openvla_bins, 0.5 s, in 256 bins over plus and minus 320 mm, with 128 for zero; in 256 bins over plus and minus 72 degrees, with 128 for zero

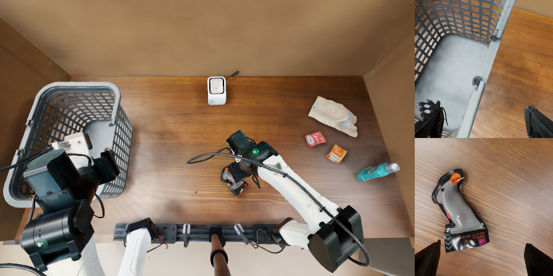R 139 127 770, 1 31 95, 91 -40 12, 73. L -297 55 538, -24 -39 89, 94 -31 12, 72. Camera 885, 0 -36 -93

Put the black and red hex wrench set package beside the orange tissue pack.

118 137 136 127 122 112 177 128 128 128 128 128 128 176
